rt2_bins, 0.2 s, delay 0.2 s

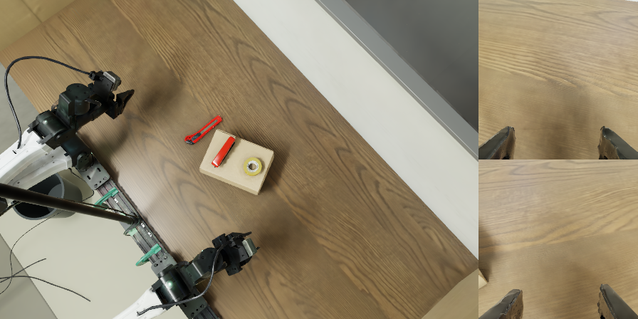R 247 -292 194, 86 -18 -48, -20 -98 0, 41. L 246 293 193, 86 18 -47, 21 -98 0, 44. Camera 215 -277 1225, 15 17 -97, 77 -64 0

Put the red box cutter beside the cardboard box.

1 128 128 128 128 128 128 148 128 128 128 128 128 128 140
